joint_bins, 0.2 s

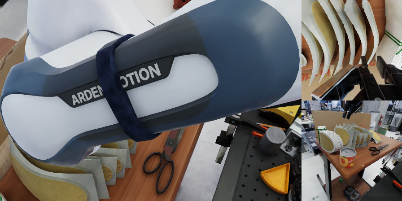R joints 58 26 -46 -117 45 147 -14, 636 167 161, 27 17 -95, 5 98 19, 24. Camera 363 353 670, 23 -54 -81, -92 -40 0

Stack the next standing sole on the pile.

132 134 128 132 126 128 136 69
